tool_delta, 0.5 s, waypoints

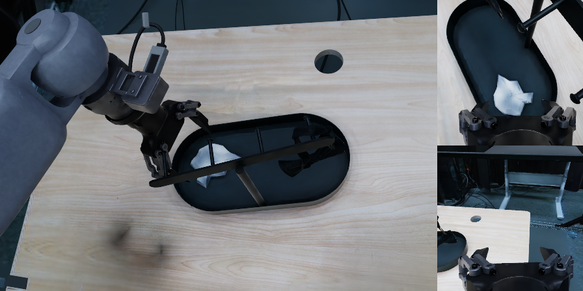R 215 504 109, -4 57 82, 100 1 4, 90. L -196 656 250, 27 95 -12, -41 0 -91, 90. Camera 706, -22 90 37, 97 24 0

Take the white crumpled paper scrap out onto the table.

L496498541499500501500
